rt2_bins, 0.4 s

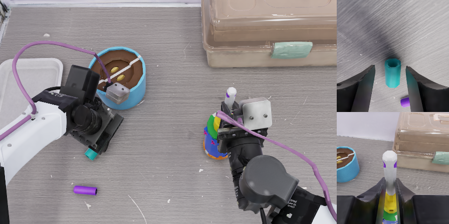R 298 -77 246, 99 15 -1, 15 -99 1, 16. L 306 225 31, 24 -15 -96, -55 -84 -1, 50. Camera 0 8 856, 42 4 -90, 2 -100 -4

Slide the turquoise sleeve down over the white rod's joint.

0 128 128 128 128 128 128 253 128 129 128 128 128 128 111
